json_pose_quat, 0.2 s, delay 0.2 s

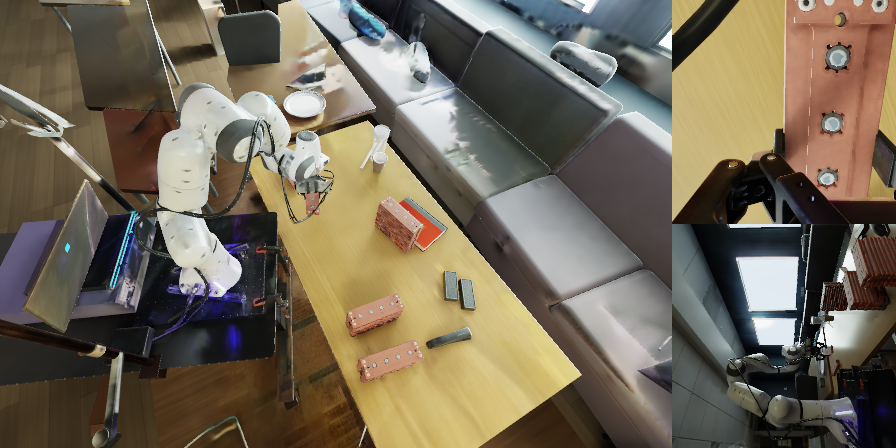R 359 336 122, -1 -1 -100, -100 0 1, 61. Camera 379 -481 1173, 6 53 -84, 100 -10 1
{"arm": {"position": [0.359, 0.336, 0.122], "rotation": [0.007, 0.706, -0.708, 0.001], "gripper": 0.061}}

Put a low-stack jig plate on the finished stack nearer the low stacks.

{"arm": {"position": [0.378, 0.257, 0.147], "rotation": [0.002, 0.621, -0.784, 0.000], "gripper": 0.021}}
